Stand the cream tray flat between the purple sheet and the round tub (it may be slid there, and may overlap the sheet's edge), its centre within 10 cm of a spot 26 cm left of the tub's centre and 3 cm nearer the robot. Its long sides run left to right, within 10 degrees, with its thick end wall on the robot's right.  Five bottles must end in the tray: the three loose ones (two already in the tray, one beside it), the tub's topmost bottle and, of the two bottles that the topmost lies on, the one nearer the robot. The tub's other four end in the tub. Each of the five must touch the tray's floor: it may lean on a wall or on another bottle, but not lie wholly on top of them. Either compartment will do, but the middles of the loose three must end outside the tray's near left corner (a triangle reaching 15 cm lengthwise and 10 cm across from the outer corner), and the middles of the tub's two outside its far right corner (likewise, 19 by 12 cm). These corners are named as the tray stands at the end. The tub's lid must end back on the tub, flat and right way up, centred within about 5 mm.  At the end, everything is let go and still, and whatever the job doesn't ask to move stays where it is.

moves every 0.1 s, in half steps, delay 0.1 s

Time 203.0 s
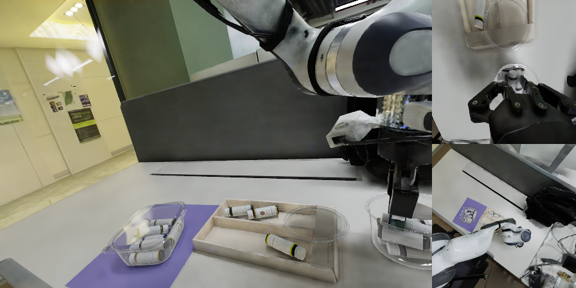C515 R566569328491599507563500578034e472445293

R498512498
R498512498
R498512498
R498512498
R498512498
R498512496
R498512496
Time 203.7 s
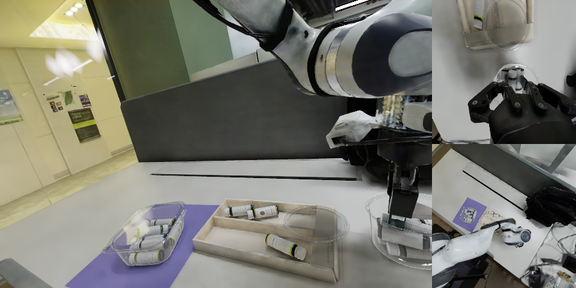C515 R567569328491599507563500578034e472445293

R498512496
R498512496
R498512496498502500466
R498512496498502500466
R498512496498502500469
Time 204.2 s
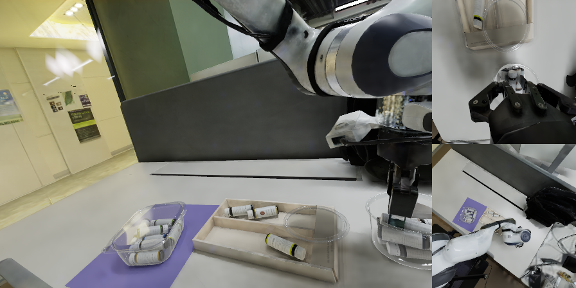C515 R567569328491599507563500578027e472445293

R498510496498500500477
R498510498498500500477
R498510498498500500477
R498510498
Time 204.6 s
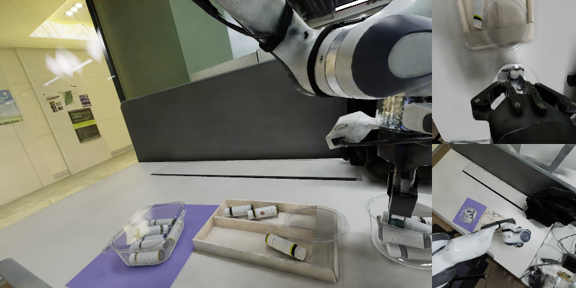C515 R566569328491599507563500578023e472445293

R498508498
R498508498
R498508498
R498508498
R498508498
R498508498
R498508498
R498508498
R498508498
R498508498
R498508498
R495486494
R493462491
R497418486496504498490
R501372484494506497490
R472354497491506495490
R434354508490506497490
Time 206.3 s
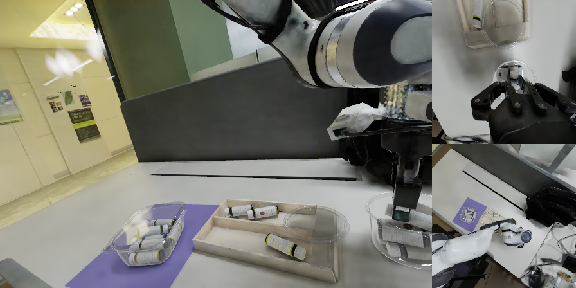C515 R569563327494600508565498576023e470442293

R399392517490506499490
R379430521490506499490
R377460517490504499490
R404474505490502497490
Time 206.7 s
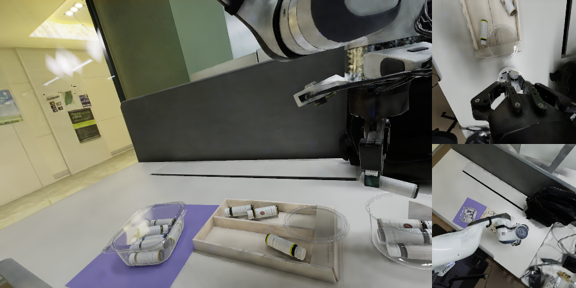C515 R559550333496600506567498574023e461431294

R412478504492502497490
R414478506492504497490
R409476510491504495490
R424474507493504495490
